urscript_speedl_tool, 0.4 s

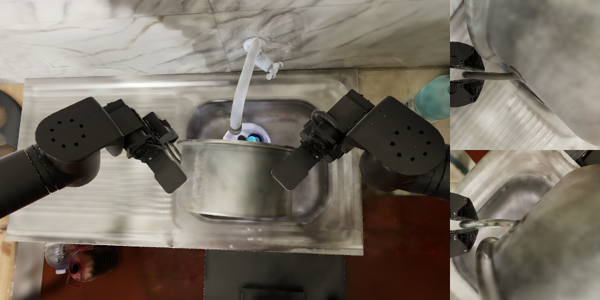R 95 740 104, -5 100 -2, -69 -2 72, 9. L -247 737 128, -3 100 6, -79 1 -62, 9. Camera 1008, -14 98 14, 99 14 0

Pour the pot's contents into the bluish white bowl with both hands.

speedl(in_tool([0.007, 0.048, -0.042, -0.42, -0.50, 0.04]), a=5) # right
rq_move(255) # right
speedl(in_tool([-0.065, -0.005, -0.038, 0.45, -0.48, 0.04]), a=5) # left
rq_move(255) # left
